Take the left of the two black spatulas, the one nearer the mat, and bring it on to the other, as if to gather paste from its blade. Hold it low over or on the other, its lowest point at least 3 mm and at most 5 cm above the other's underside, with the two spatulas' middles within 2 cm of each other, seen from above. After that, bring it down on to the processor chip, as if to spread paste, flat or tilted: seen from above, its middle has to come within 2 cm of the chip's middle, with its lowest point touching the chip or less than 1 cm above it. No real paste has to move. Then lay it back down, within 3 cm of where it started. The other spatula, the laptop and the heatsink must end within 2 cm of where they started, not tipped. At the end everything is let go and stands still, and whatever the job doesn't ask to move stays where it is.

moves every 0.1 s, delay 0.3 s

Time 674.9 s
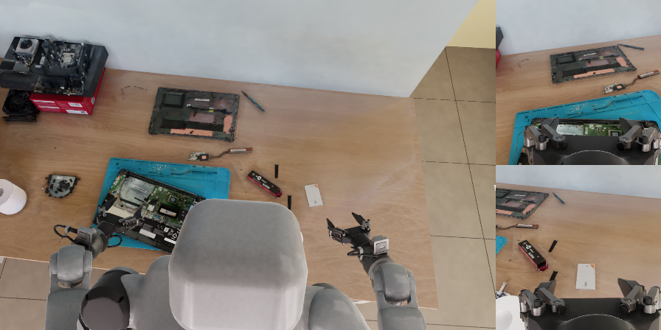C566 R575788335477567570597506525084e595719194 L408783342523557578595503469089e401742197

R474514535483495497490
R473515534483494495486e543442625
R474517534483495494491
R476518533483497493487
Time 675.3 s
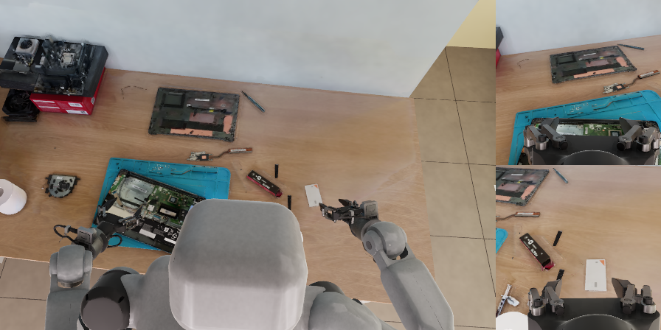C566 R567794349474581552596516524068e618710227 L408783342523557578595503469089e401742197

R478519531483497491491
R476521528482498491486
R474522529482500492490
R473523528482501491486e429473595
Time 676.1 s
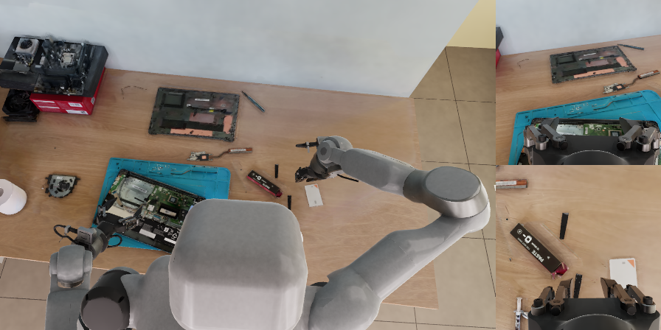C566 R548809372485599503598514511037e604676312 L408783342523557578595503469089e401742197

R470529517499505496500
R475525512499506495500
R478521507499505495500
R485515504499506495500
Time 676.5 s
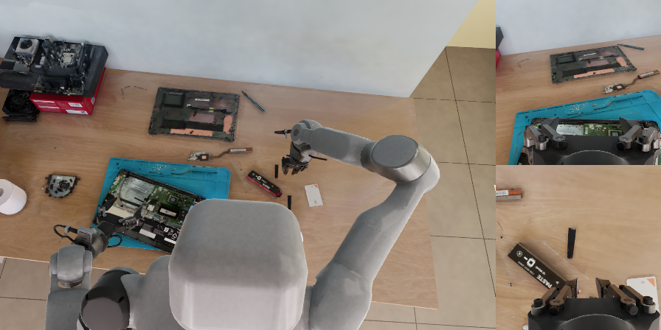C566 R538819382492600501600508504026e585680329 L408783342523557578595503469089e401742197

R489511502500506495500e500529503
R492506500500504498500e506522500
R494504497
hold
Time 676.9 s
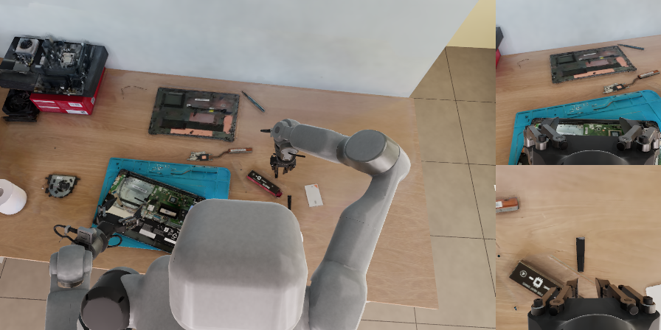C566 R533825385501600501600499495026e577686335 L408783342523557578595503469089e401742197

hold
hold
hold
R500503505
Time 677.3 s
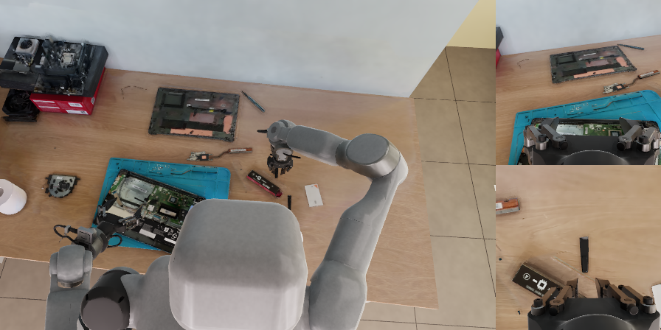C566 R531826384500600500600500494026e578691335 L408783342523557578595503469089e401742197

R500506510
R498513511500498500500e500523501
R497519509e501530500
R497520502
R500517499
R498511499
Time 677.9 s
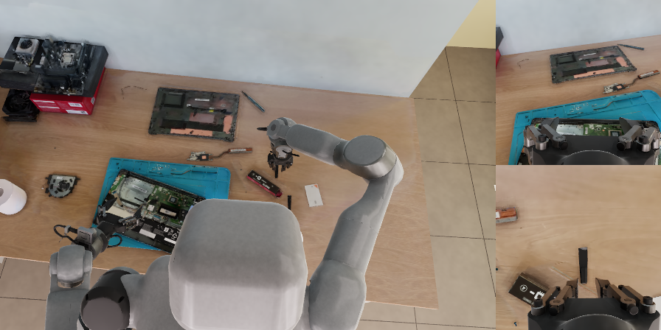C566 R531830389500600501600500495026e577696335 L408783342523557578595503469089e401742197

R497508499e504515497
R498505500e506515496
R498505498
R500503499
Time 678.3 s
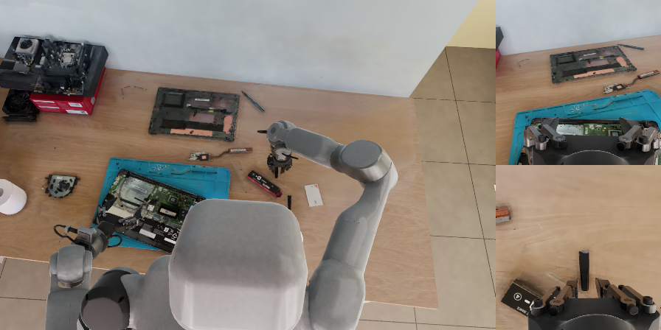C566 R532835389501600501600499495026e577702335 L408783342523557578595503469089e401742197

hold
hold
hold
R500501499500499500493
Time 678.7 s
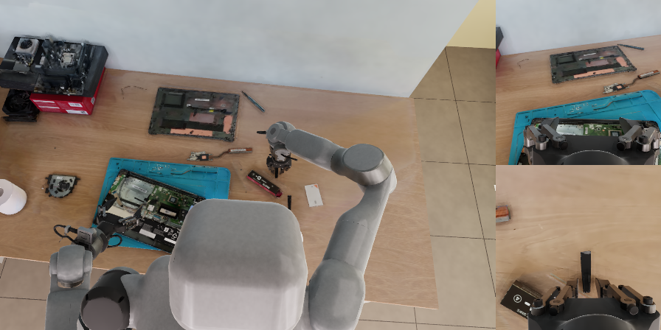C566 R531836389500600500600500495026e578705334 L408783342523557578595503469089e401742197

R500502499500499500493
R500502499499500500485
R500501499499500500489
R501501499500500500493e503504498
Re503503498
hold
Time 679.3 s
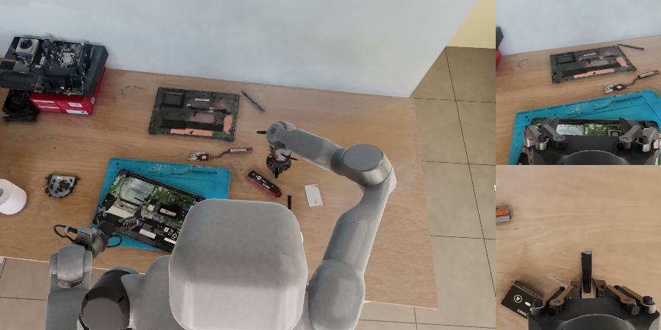C566 R531837389500600500600500495011e578705334 L408783342523557578595503469089e401742197

hold
R500496499
R500492499
R502485497
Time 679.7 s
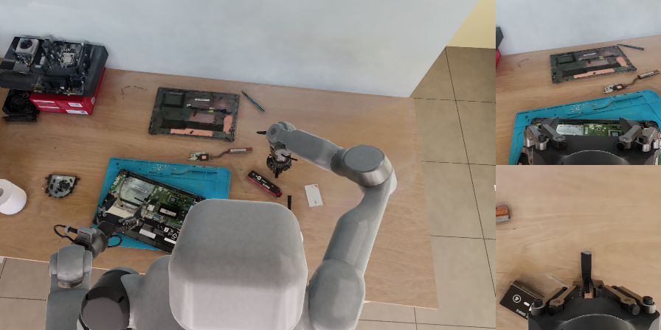C566 R531837389500600500600500495011e579706334 L408783342523557578595503469089e401742197

R504479496
R507477489e525492489
R510476482e530493485
R513480470
